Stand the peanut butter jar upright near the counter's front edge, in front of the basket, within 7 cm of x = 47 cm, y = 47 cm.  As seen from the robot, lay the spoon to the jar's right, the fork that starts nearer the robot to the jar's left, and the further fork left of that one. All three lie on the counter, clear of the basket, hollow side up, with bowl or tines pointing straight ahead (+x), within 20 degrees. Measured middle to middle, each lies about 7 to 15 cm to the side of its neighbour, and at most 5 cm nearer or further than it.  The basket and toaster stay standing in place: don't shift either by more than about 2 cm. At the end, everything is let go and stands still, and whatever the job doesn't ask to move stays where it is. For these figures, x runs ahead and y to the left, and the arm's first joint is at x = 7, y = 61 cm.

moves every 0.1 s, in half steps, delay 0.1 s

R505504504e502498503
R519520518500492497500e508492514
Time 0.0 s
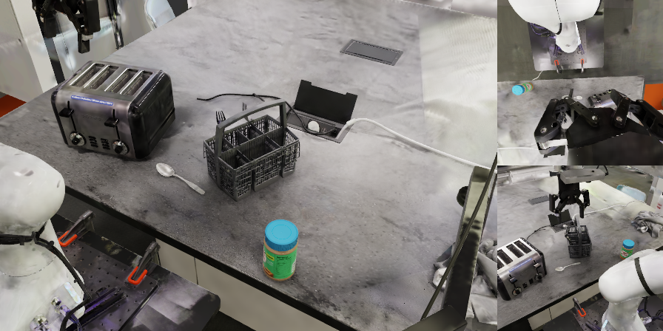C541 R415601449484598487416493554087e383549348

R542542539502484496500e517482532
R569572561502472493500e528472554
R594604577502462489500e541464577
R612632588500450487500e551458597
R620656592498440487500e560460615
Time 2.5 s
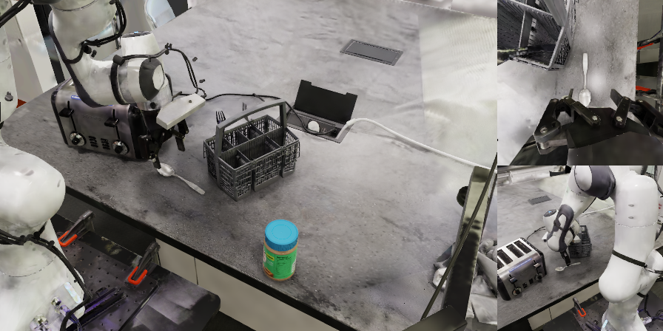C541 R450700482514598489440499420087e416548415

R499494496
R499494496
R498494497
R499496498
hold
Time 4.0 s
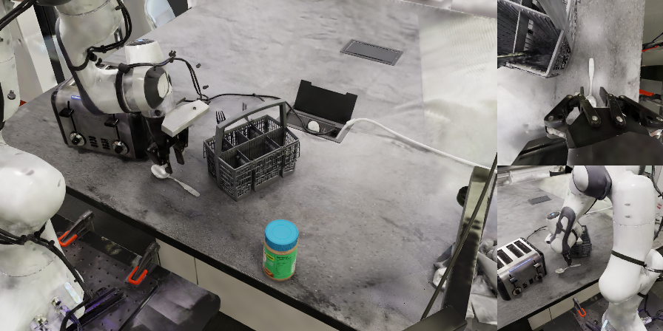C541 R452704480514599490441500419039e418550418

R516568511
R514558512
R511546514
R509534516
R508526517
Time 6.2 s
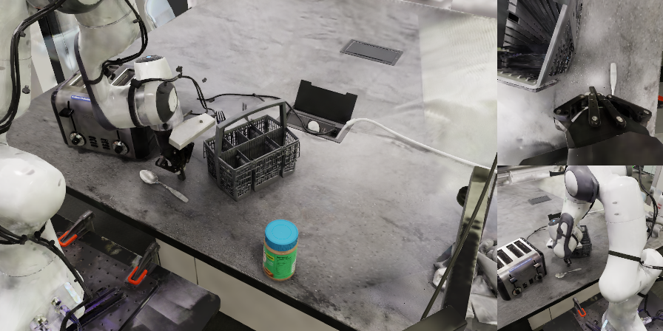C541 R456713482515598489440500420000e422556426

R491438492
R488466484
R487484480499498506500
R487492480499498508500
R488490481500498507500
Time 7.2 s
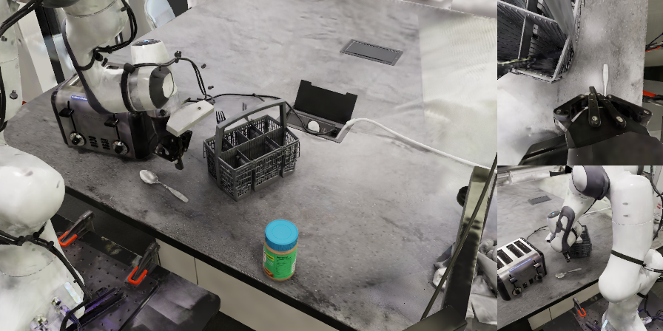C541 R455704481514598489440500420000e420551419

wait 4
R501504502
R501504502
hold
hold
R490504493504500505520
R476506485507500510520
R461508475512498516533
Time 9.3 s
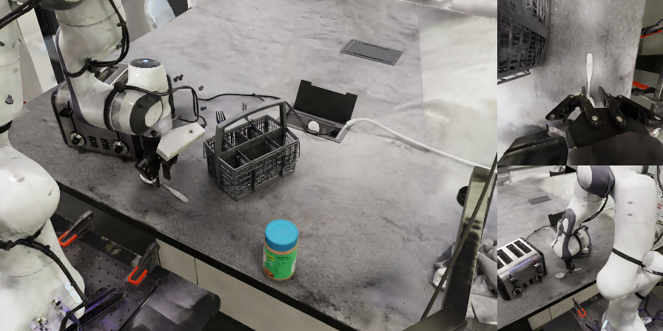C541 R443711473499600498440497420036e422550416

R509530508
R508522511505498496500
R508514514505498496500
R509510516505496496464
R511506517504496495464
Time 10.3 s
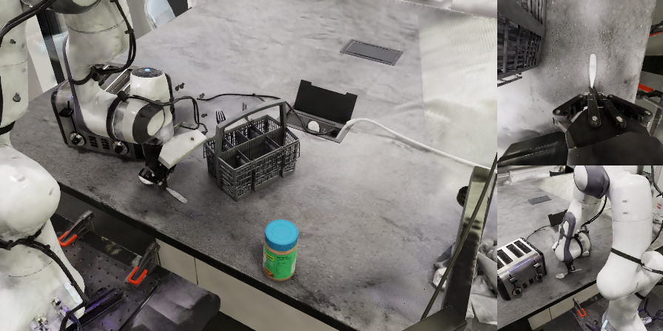C541 R444715473499600499441499419004e424553420

R501504504
R500504503
R497504500
R497504500
R497504500
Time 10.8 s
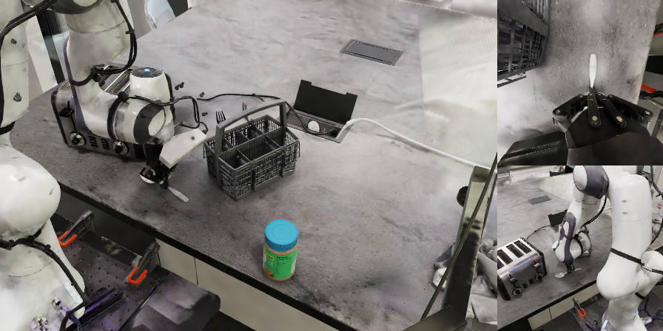C541 R445715474500600500441500420004e424553420

R497490500
R497476500
R496446498
R496414498
R499416496
R500428490
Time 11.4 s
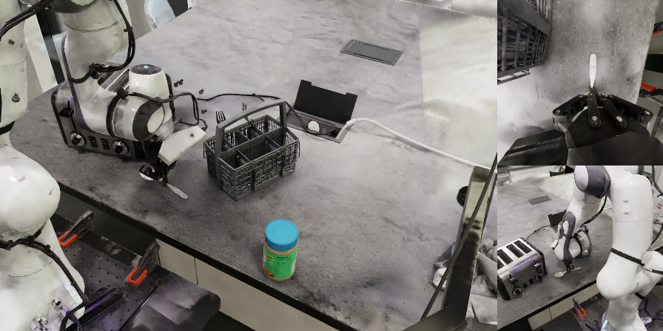C541 R444712476500600501440501420004e423552419

R501448482
R497466477
R495474474
R495474476
R497474482
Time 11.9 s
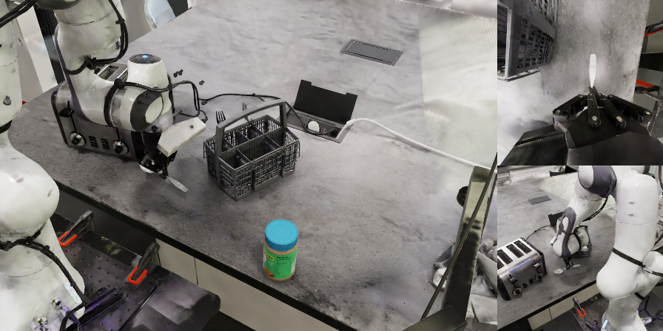C541 R444707476500600500439500421004e421549415

R500476490
R502482496
R502490499
hold
R500504503
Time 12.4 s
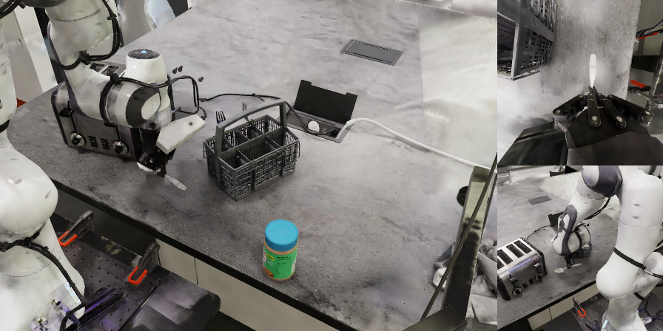C541 R444704474500600500440500420004e419547411

R500506503
R501506504
R501506504
R501506504
R501506504
R501506504
R501506504
R502504506
R502502506
R503500508
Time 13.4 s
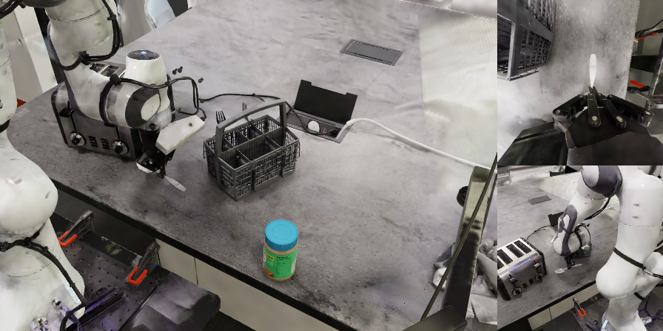C541 R444704473499600499440499420004e419547411

R502500506
R501500504
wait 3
R500480500
R500460500
R500416500
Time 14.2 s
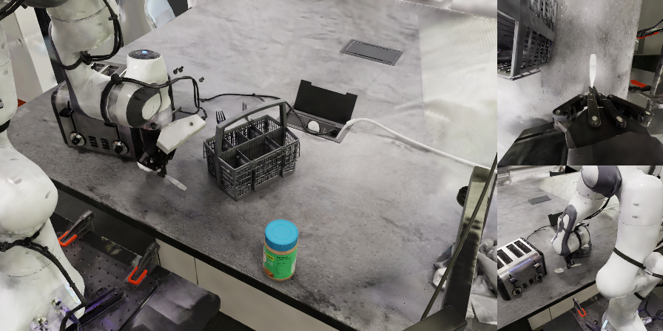C541 R444704474499600500440500420004e418547410

R499376496
R500346490
R498330484
R497372480498546497496
R493420478499594498496
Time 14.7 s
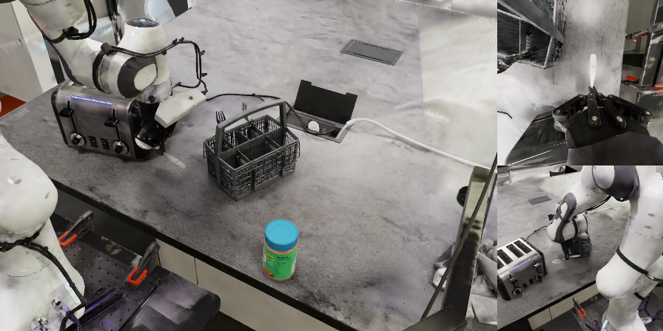C541 R445685477499600501438500421004e409542399

R502462466497592500496
R512486453496570501496
R532492433496554501496
R545488418496550501496
R544484419497544500496
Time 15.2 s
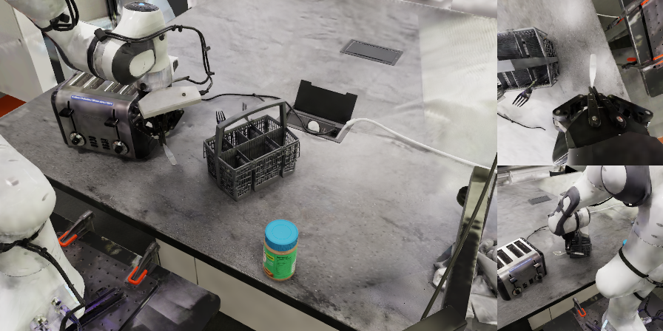C541 R448678473500600501411500454004e403540391

R547478414497544500496
R546476412497546500496
R541476419497542500496
R545478418497542500496
R550482417497542500496
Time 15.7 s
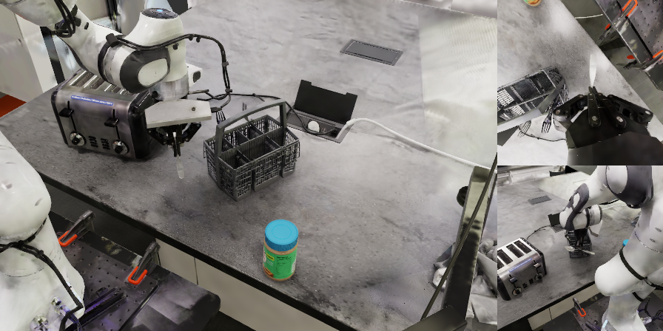C541 R459676461499600501402500478004e401540387

R547484424497540500496
R555490428497538500496
R562494430497538500496
R563496434496536498496
R574500441496534498496
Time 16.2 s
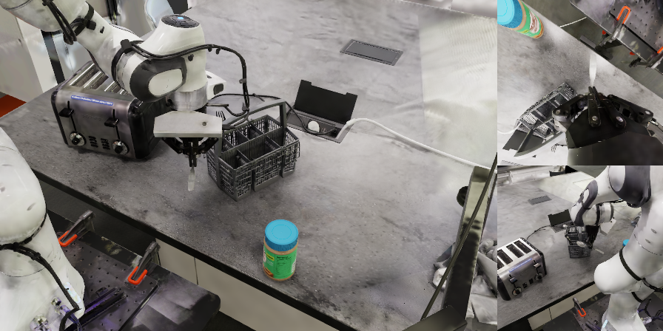C541 R470675450499600502400499501004e401540384

R584504451496532498496
R593510457494532499496
R575512470494524499496
R578522473494522499496
R581528474494524499496
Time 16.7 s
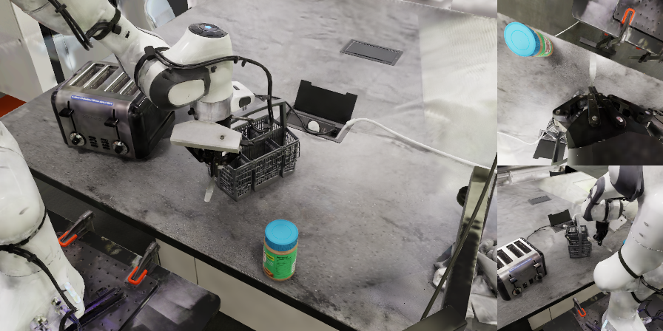C541 R484675443499600502402499519004e407540386

R593532470496526498496
R575526476495520496496
R564544479495520496496
R555562483495522496496
R549566485496522498496
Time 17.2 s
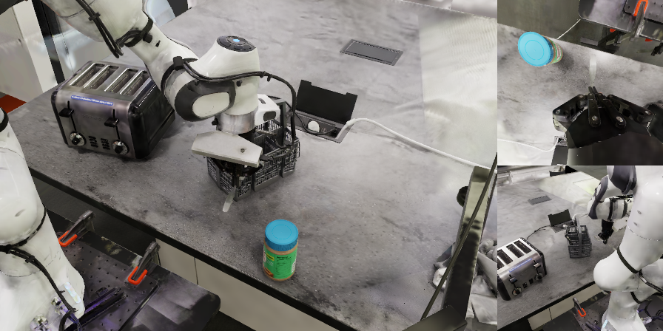C541 R496680439499600502405498531004e417542391

R538582487494522499496
R529592488494520499496
R520600493496520498496
R514580495496516498496
R512582496497516500496
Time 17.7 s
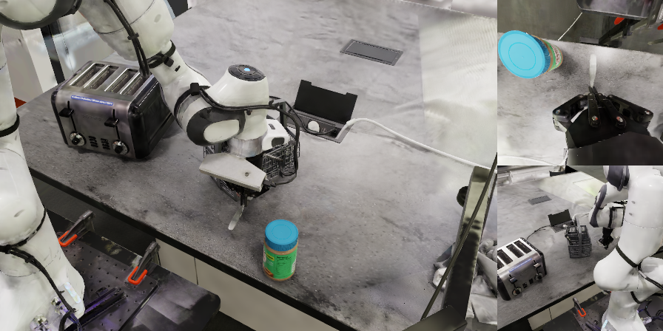C541 R500695438499600501409499542004e429547398

R512582496499516498496
R510564497499514498496
R510556497499510498496
R509548498499508498496
R509540498499506498496
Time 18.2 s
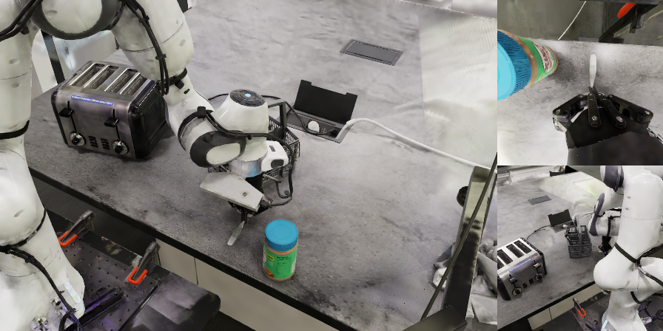C541 R500708437499600500412499547004e439552403

R507538500499506498496
R507530500500506497496
R507524500
R504516499
R504510499
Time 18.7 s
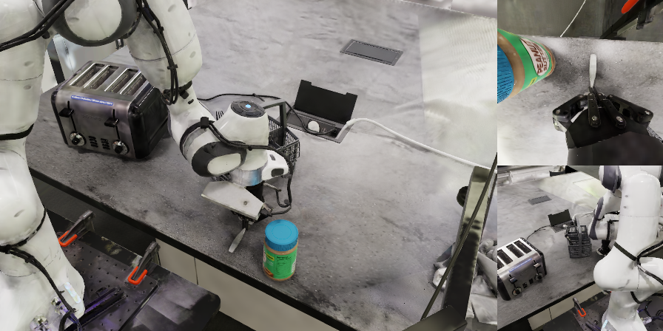C541 R501714437499600500412499547004e443556406

R504506499
R504502499
R502502499500504500518
R502502499500504500518
R502502499500504500517
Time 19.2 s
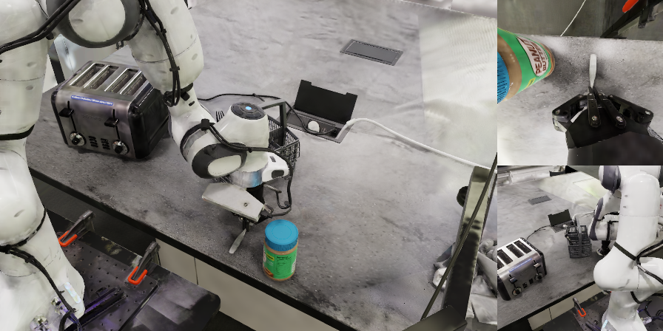C541 R501715437500600500412500547010e444557406

R502502499500504500507
hold
hold
hold
hold
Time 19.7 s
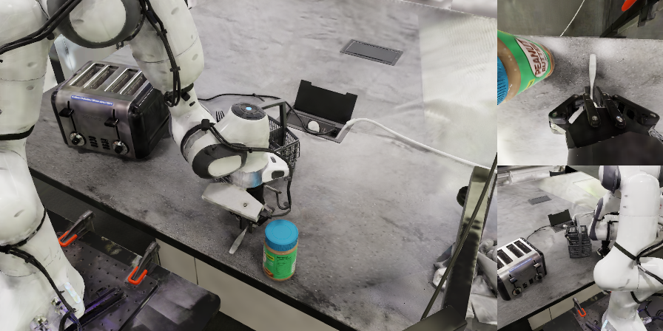C541 R501715437499600500413500549022e443556406

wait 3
R500468497
R500436497500502500500
R506392485500518500523
R507354472498532501523
R505330461498542504540
R499322456498546504531
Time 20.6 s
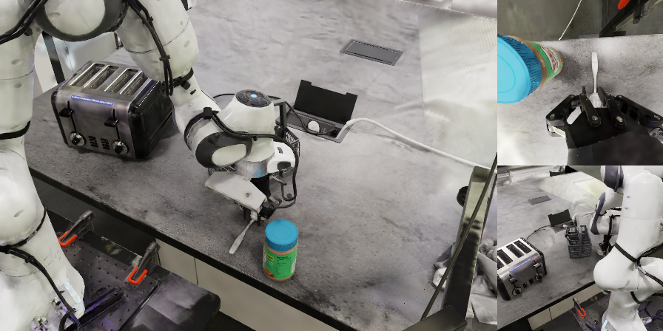C541 R506704436501600501419500558040e437552402

R493324455498546504540
R492330456497548502533
R485380467497532502523
R480428477495518504514
R476468485495506504500
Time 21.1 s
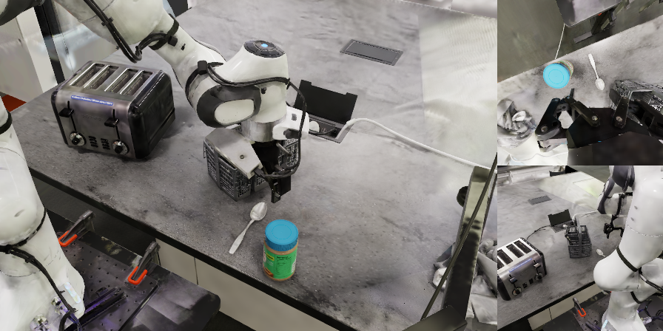C541 R510675430502600503438499579085e420543390

R477492490494500505500
R479498489494498505500
R479498489492498503500
R484498492
R486496495
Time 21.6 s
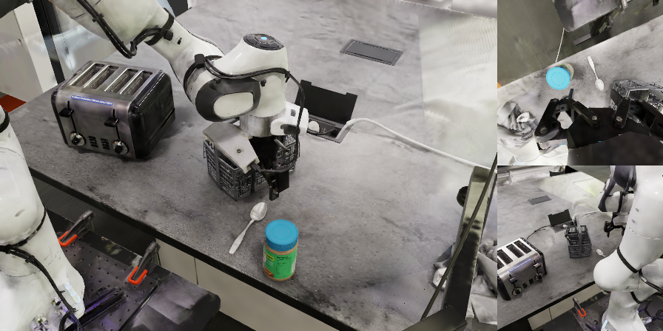C541 R508674429500600501440500580087e418542389

R490494497
R495492496
R498494497
hold
hold
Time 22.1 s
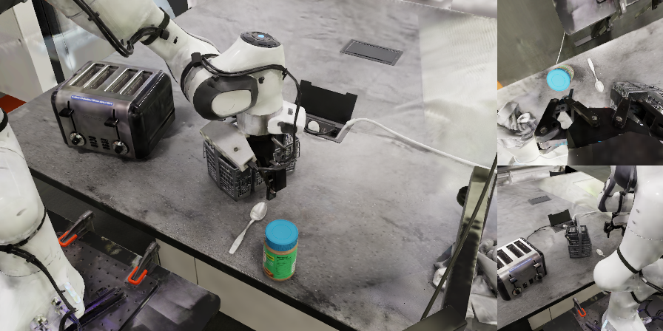C541 R507673428500600500440500580087e417542388

hold
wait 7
R511502492500508500500e507502502
R531504461500526500500e514504502
R556506422500550500500e527506499
R576508389500566500500e539508498
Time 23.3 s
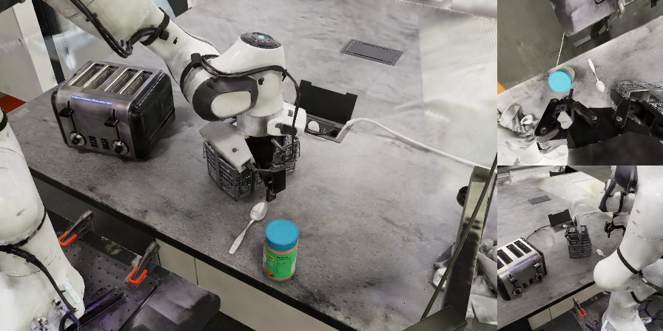C541 R507673426500600500445500584087e417541387

R584510379500570500500e546512498
R572512403500558500500e544512499
R548510448501536502500e535510503
R531510484501520502500
R520506507503510500500
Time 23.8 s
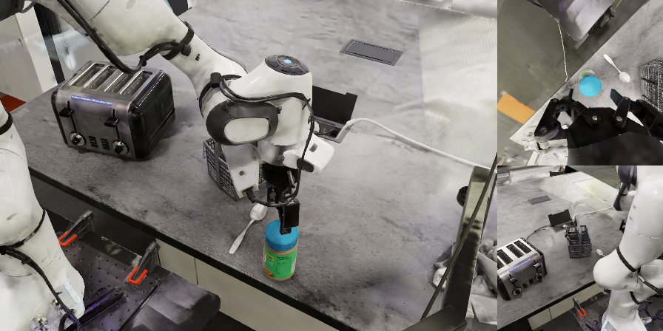C541 R517674406500600499476501597087e420542386

R514506512503506500500
R513504510
R513504508
R512504506
R510504503
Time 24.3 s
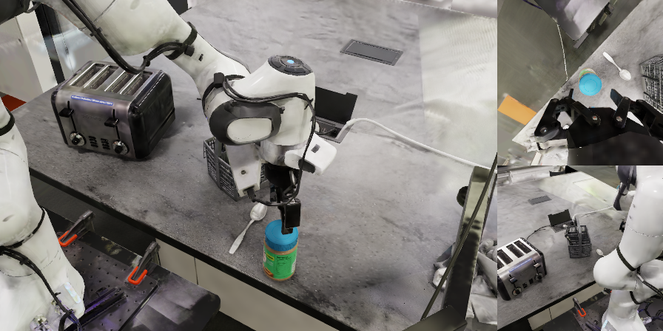C541 R518674407500600499479501598087e422543386

R507504502
hold
hold
hold
hold
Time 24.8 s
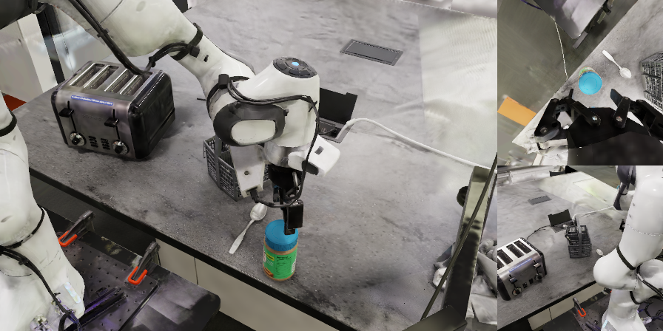C541 R520675408500600500480500598087e423543387

hold
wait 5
R500524503
R499550506
R499570506
R498582504
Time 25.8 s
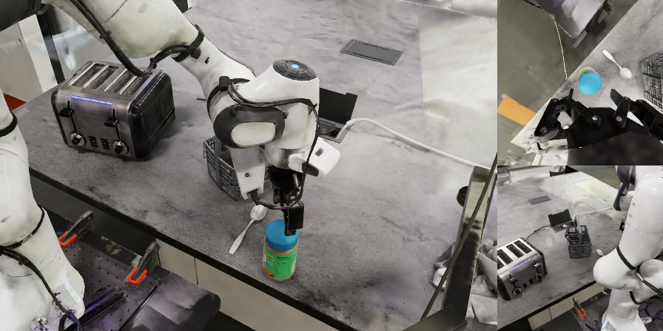C541 R520677408500600500480500598087e425544388

R497580502
R498570501
R498556501
R498544501
R498532501
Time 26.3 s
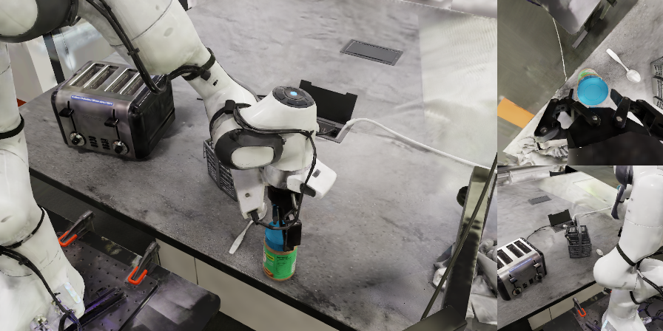C541 R520689408500600500480500598087e432547391

R498522501
R498514501
R498510501
R498508501500500500460
R498508501500500500460
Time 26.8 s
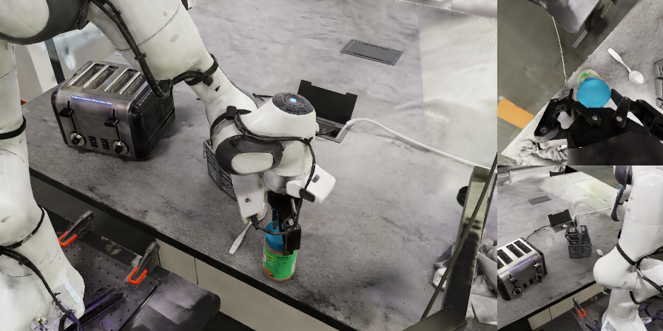C541 R520692408500600500480500598085e435548392

R498506501500500500460
R497506500500500500460
R497506500500500500460
R497506500500500500460
R497506500500500500460
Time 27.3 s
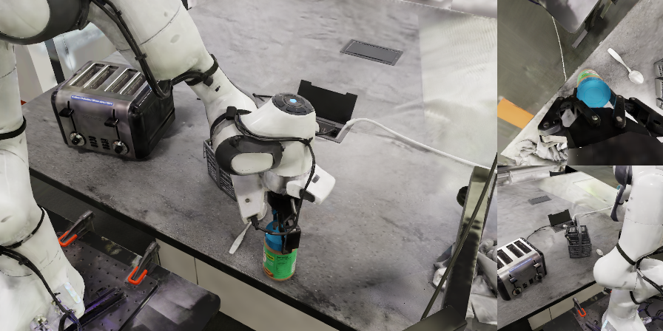C541 R520692409500600500480500598071e434548392

R497506500
R497506500
R497506500
R497506500
R497490500
R497476500
R494446505
R489416508
R489416508
R488424504
R489442498
R488458497
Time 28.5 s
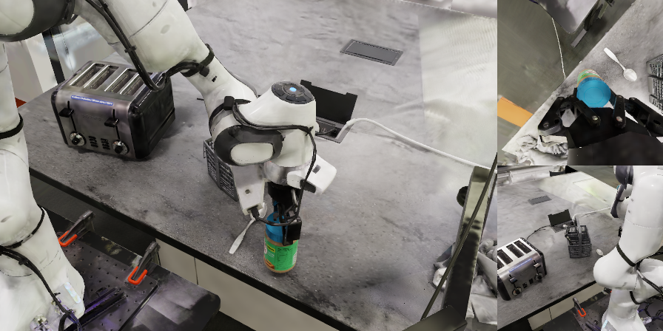C541 R520686410500600501479499598071e431546390

R489468496
R492478496
R496488498
hold
hold
